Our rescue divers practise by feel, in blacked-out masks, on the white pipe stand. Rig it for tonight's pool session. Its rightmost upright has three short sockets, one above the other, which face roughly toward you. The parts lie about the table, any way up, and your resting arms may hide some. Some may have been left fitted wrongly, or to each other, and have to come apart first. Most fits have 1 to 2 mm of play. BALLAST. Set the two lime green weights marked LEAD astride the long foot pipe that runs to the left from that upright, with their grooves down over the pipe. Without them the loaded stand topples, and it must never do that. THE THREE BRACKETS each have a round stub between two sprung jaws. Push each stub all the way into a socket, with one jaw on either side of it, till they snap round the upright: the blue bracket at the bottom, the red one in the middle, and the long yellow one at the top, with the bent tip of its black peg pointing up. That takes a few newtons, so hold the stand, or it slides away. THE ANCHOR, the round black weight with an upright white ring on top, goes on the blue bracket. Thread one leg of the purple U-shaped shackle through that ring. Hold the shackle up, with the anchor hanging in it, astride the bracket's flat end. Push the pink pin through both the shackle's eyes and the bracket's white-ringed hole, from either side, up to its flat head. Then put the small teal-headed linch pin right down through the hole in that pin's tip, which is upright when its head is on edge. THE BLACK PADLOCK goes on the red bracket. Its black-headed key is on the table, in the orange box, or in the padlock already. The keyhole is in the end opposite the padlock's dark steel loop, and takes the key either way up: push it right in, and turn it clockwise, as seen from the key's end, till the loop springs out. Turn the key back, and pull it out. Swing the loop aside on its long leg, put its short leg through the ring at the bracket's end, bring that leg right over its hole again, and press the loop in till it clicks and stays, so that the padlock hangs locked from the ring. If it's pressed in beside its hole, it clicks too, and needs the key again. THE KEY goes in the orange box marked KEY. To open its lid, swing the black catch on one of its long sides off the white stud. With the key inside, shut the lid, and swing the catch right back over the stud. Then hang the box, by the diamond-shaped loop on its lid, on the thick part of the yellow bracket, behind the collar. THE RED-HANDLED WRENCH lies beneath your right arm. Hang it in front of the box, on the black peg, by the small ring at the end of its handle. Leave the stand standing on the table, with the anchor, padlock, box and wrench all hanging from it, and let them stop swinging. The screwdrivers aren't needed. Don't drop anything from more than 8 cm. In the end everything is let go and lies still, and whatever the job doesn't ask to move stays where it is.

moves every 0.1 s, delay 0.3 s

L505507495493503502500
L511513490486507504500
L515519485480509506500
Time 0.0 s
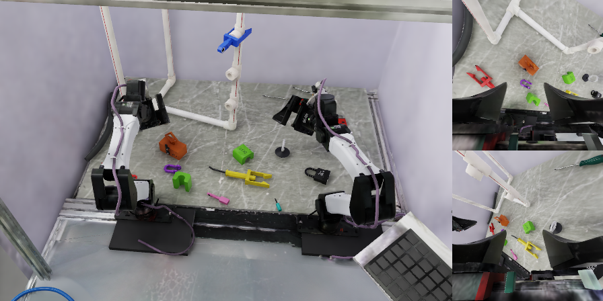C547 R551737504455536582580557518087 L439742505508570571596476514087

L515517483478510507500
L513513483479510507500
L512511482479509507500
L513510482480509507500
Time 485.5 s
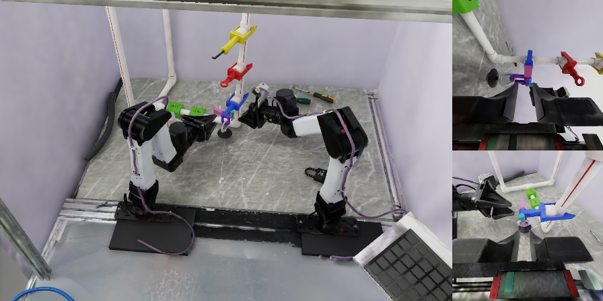C547 R515750522416520551552501585023 L490754526546500589500400499034

R506491493 L495495494
R504492493 L496495496
R502493494 L497495498
R502493494 L497496498
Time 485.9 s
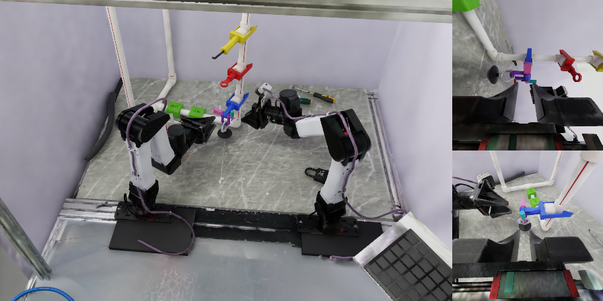C547 R517749521416519551552501585023 L489754524546499589500400499034

R502493495 L498496498
R502492495 L498497498
R501493496 L498498498
R501496497 L498498499
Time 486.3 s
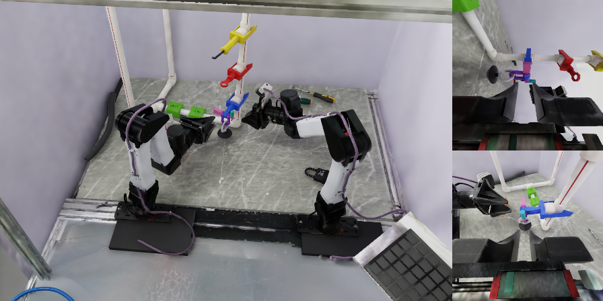C547 R517749521416520550552501586023 L489753524546499589500400499034

hold
R500502500
hold
hold
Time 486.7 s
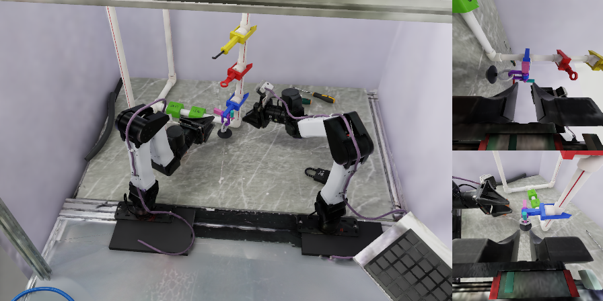C547 R518746520415519550550499586023 L488753523545497589499400497034

hold
hold
hold
hold
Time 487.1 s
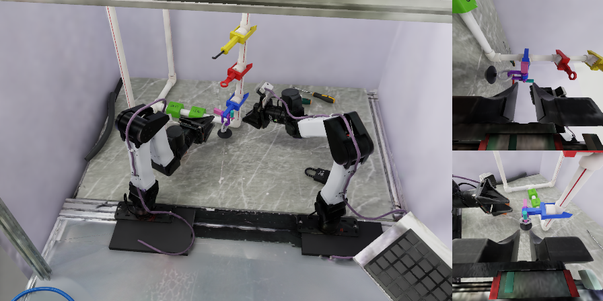C547 R518747519415519549550499586023 L488752523545496589499400497034

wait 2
L499492500497499503466
L498482499496498506466
L497480499495497509479
L497486502493496512500
L498508506488496517500
L496522506485495520500
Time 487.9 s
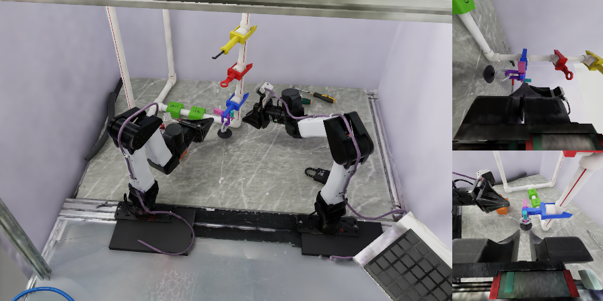C547 R518747519415519549550499586023 L487744522544494590498400495000

L493523504486495522500
L492518502487495522500
L489514500488495523500
L487514499488495524500
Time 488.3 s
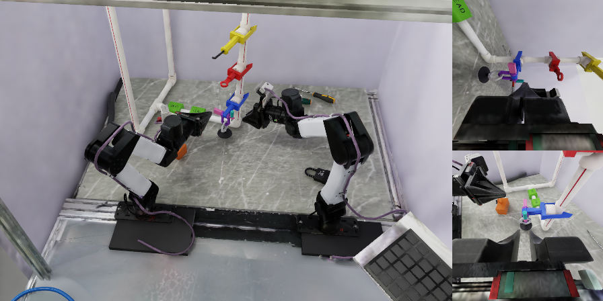C547 R518747519415519549550499586023 L485744522540506591509400503000

L483517496487495526500
L480520494486495527500
L477521491486496529500
L475520489486496529500
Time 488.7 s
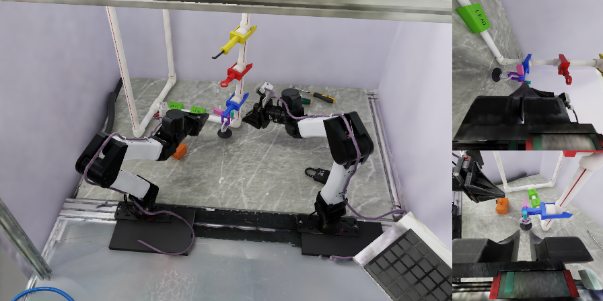C547 R518747519415519549550499586023 L482745522534521592525404512000

L472519487486497530500
L470518486486497530500
L468517484486498531500
L467516483487498531500
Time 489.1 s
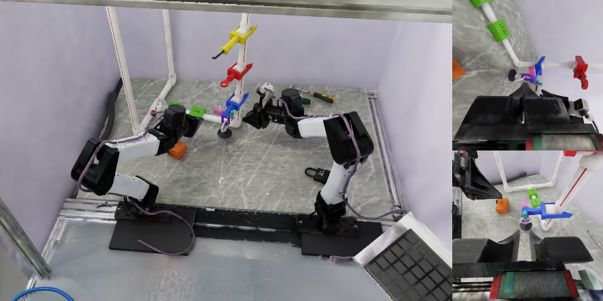C547 R518747520415519549550499586023 L477750520524538590545414525000

L466514482487499531500
L466513482487500531500
L465511482487500530500
L464510481486500530500
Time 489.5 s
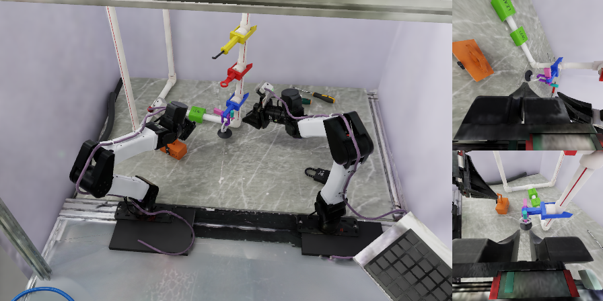C547 R518747520415520549550499586023 L469755516511552584563431535000

L464511482486501531500
L464512483485501531500
L464514484485502531500
L465514486485502530500
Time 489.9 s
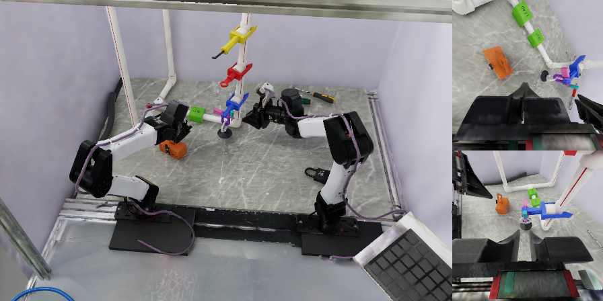C547 R518747520415520549550499586023 L461757511498562578577451541000

L473509489489502524500
L478509494491502520500
L483508498494501516500
L485509500495501514500
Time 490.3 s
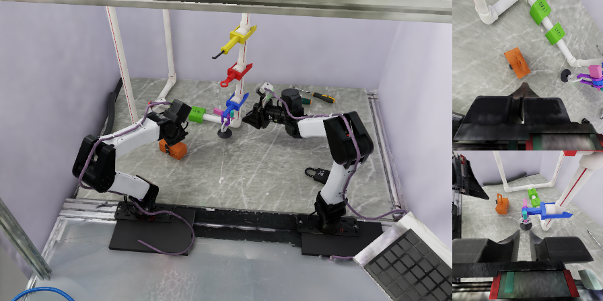C547 R518747520415519549550499586023 L454763507485570570587476543000

L486509501495501512500
L487508501496500511500
L488508501496500510500
L487509501497499510500
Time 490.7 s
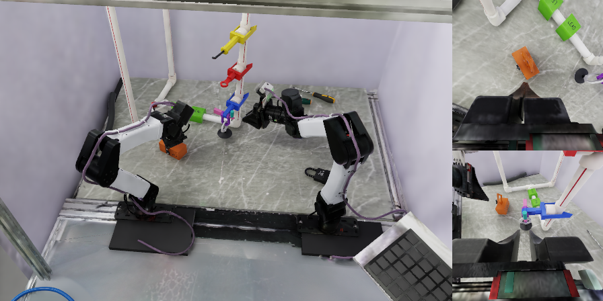C547 R518747520415519549550499586023 L452766507480572567589486542000

L487510501497499510500
L487509501497499510500
L487508500497499509500
L488505499498499507500
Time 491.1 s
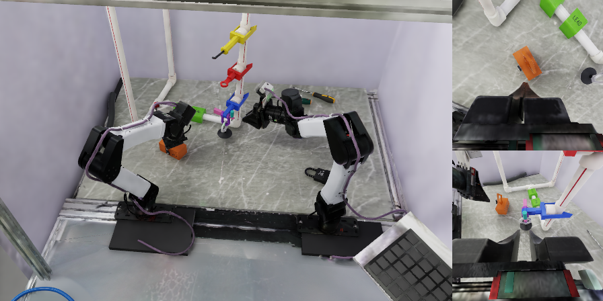C547 R518747520415519549550499586023 L451768507477572566590491542000

L488503499498499506500
L488503498498499506500
L488502498498498506500
L490502498498499505500
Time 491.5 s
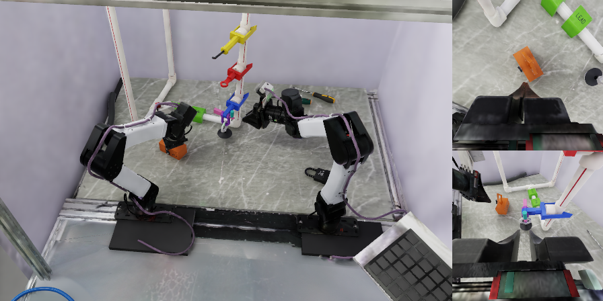C547 R518747520415519549550499586023 L451769508476572565591493541000

L493502498498499504500
L495503497498499503500
L497502497
L498502497
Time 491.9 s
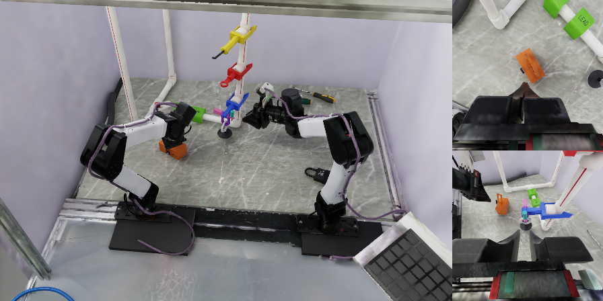C547 R518747520415519550550499586023 L449769508473571565591496542000

L499501498
hold
hold
hold
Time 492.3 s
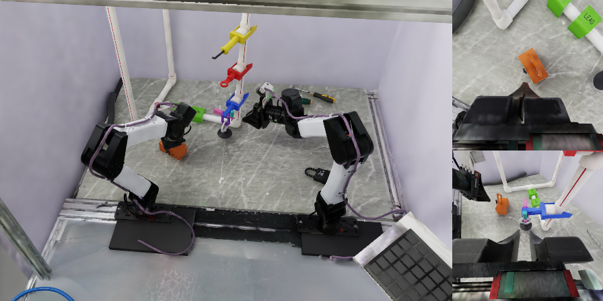C547 R518747520415519550550499586023 L448770508471572564590499543000

L503510503
L504519506
L504525510
L505523515502500497500
L504511519505500496500
L503503520505501495500
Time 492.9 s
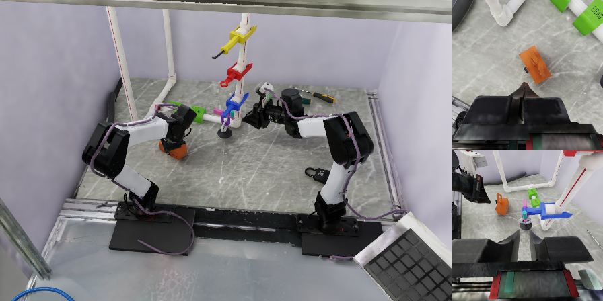C547 R518747520415519550550499586023 L447775506469573561590503543000

L502498519505502496500
L500497516503503496500
L502499512502503496500
L502500510501503496500
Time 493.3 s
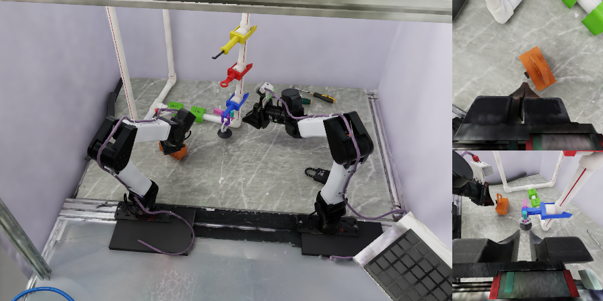C547 R518747520415519550550499586023 L445778510468572562589502545000

L503500509502504496500
L503500509502504497500
L502499509502503497500
L502498511502503496500
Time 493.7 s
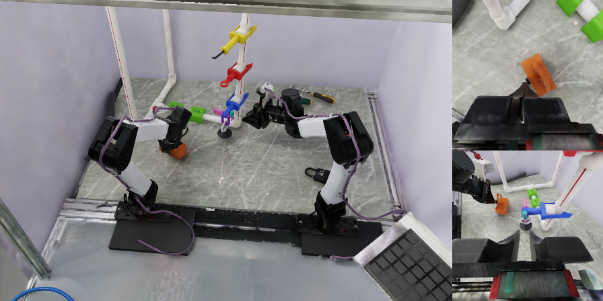C547 R518747520415519550550499586023 L443778512468572562589501545000

L502497511502503496500
L504498510502503496500
L507498508502503496500
L508498507502503496500
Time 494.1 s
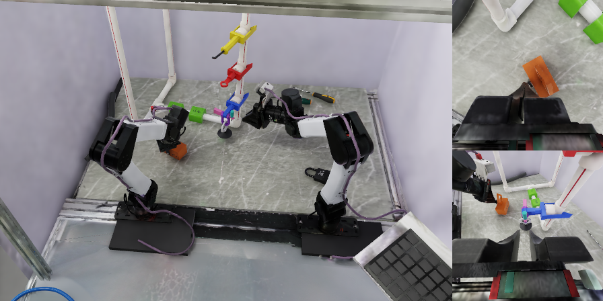C547 R518747520415519550550499586023 L441779513467572562589502545000

L508498507502503496500
L508498506502503496500
L508498507502503496500
L506498506502502497500
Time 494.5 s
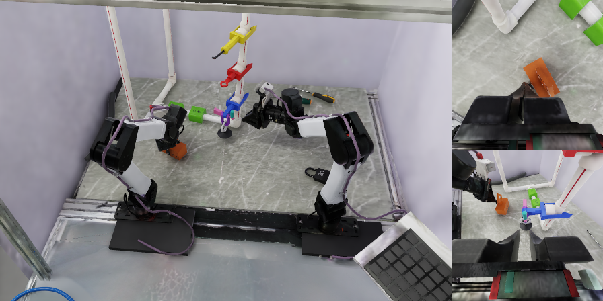C547 R518747520415519550550499586023 L441779514468572562590502545000

L506498505502502497500
L506498505502501497500
L506498504502501497500
L504499503
